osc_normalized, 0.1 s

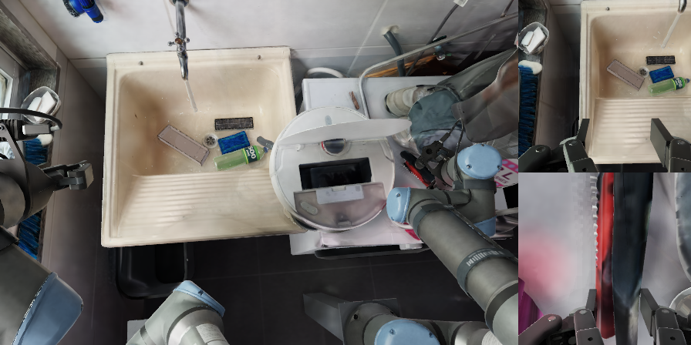R 390 -532 27, 7 -24 -97, 64 -73 22, 40. L 371 334 430, 49 0 -87, -1 -100 -1, 55. Camera 189 47 980, 27 -6 -96, -7 -100 4

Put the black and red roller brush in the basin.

[0.000, 0.000, 0.000, 0.000, 0.000, 0.000, 0.99, 0.000, 0.000, 0.000, 0.000, 0.000, 0.000, -0.27]
